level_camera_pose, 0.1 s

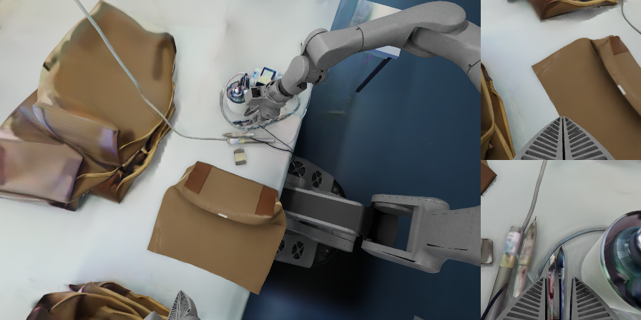R 32 911 358, -43 90 -5, -15 -1 99, 32. L -145 697 -198, -18 93 33, 75 -9 65, 0. Camera 942, 0 98 21, 100 0 0
R508728339457590495485499599032 L464674201482593533575491565000

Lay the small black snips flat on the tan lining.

R509729339458590494485499599033
